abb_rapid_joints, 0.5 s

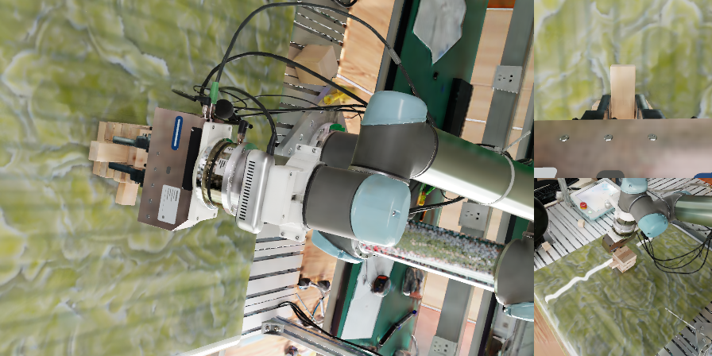R joints -10 -83 108 -131 -88 -8, 595 22 64, 24 0 -97, -1 -100 0, 24. Camera 1088 -54 665, -81 10 -58, -59 -18 79
MoveAbsJ [-10.1,-82.6,108.0,-130.9,-87.8,-8.4], vmax, fine, tool0;
g_MoveTo 24.1;

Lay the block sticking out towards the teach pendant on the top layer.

MoveAbsJ [-11.6,-87.0,120.2,-152.6,-84.8,-8.8], vmax, fine, tool0;
g_MoveTo 21.5;
